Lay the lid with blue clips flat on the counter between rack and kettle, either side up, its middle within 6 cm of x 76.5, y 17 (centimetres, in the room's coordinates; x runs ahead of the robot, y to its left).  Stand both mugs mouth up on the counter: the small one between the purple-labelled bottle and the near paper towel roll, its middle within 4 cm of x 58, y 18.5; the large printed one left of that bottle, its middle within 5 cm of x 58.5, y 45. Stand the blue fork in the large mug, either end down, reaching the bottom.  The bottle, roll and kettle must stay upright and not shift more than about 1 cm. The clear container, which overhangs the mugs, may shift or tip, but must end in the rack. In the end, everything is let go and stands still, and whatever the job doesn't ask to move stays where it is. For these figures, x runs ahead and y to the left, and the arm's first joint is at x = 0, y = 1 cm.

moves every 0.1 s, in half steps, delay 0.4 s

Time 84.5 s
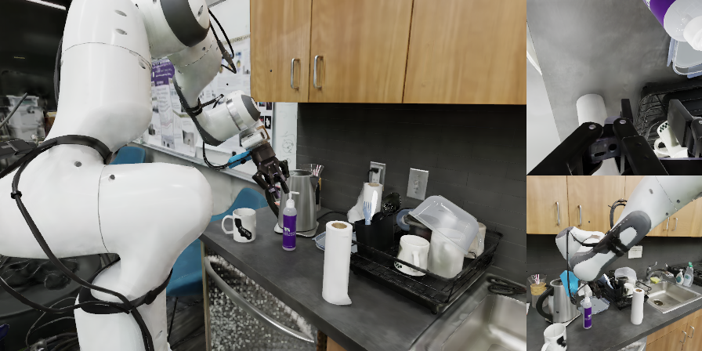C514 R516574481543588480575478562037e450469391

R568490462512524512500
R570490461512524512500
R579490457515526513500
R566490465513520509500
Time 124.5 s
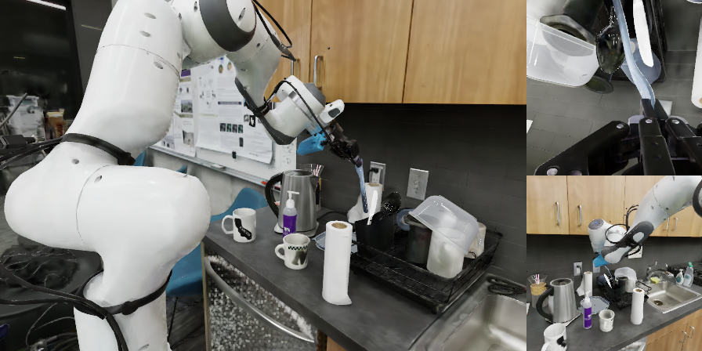C514 R576551488570571503469527591004e470472390

R505494497
R505494497
R504496498
hold
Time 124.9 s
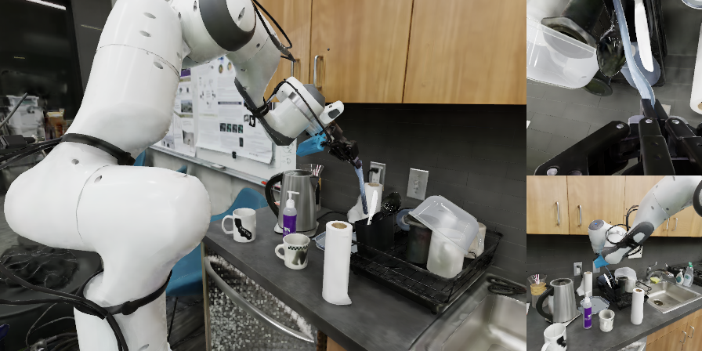C514 R576552488570571503467529590004e470472390

hold
hold
hold
R467472500495510504495
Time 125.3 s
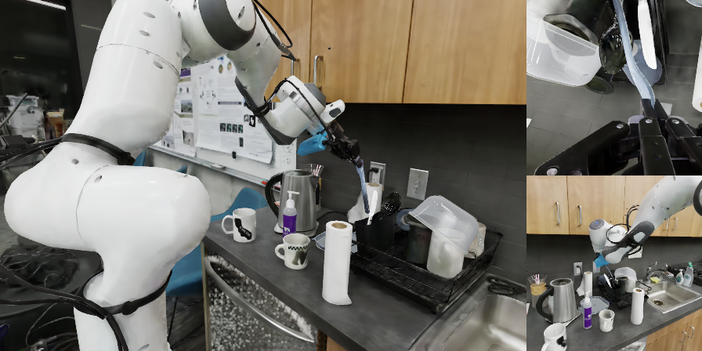C514 R576551487570571503467529590004e470471390

R435440497493518508495
R409436502492520512495
R395442511496516515495
R397460514499512516495
R403480514499508516495
R408490516500508515495
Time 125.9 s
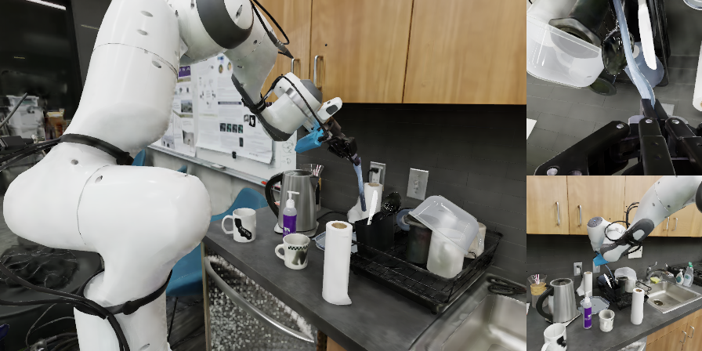C514 R572548487569572499470530591004e468470389

R406494517500506515495
R433496511501508511495
R428494511501508511495
R424494511503508512495
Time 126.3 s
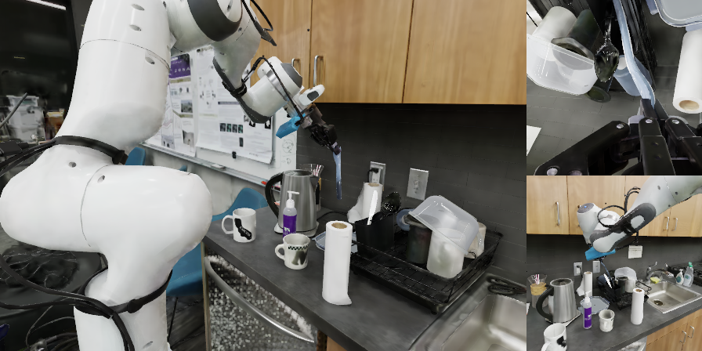C514 R557541490564577497471528592004e464467387

R410492515504508514495
R428492511503508512495
R424496513503510512495
R422498516504510514495
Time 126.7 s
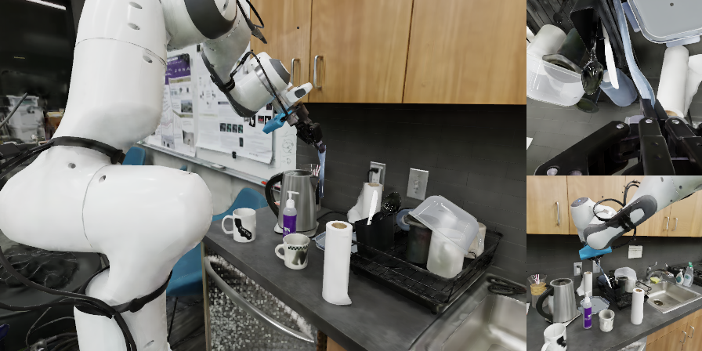C514 R546541493560580498470526592004e461466386

R415502521504510514495
R410506530507512515495
R409510537508512514495
R417514540509512511495
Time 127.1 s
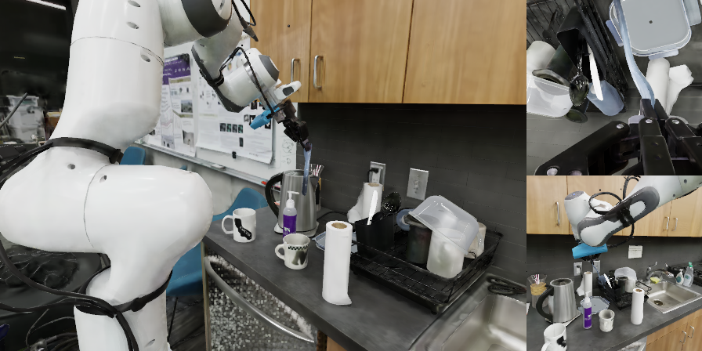C514 R535540496556583500468522592004e459465385

R424522546509514511495
R430532554512514512495
R437538560514514511495
R442546571516514510495
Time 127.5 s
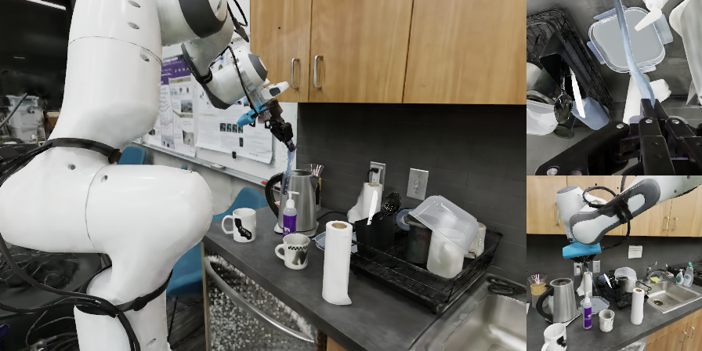C514 R522541501551586503468516594004e457465385

R446554578518514510495
R448558583520514511495
R450562587520514511495
R451562589520514511495
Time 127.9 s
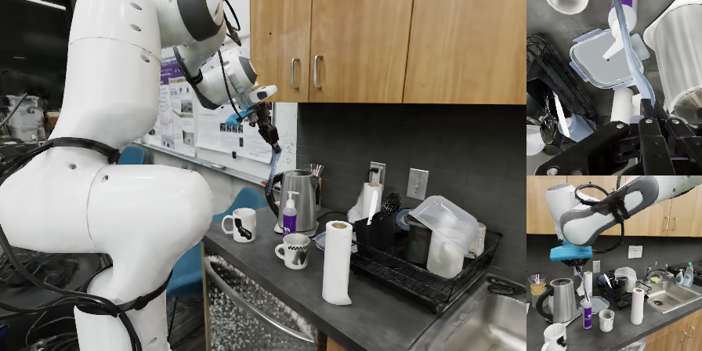C514 R511544506546589506471509595004e455466387

R453562585519514509495
R459572578517514508495
R462582570517514508495
R475568556511512506495
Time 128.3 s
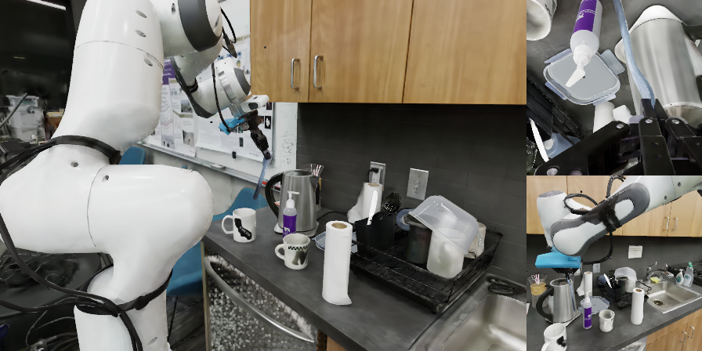C514 R503552515542590513474499597004e454470391

R485576540507510506495
R493582528504508505495
R492584521504506505495
R490588516503506503495
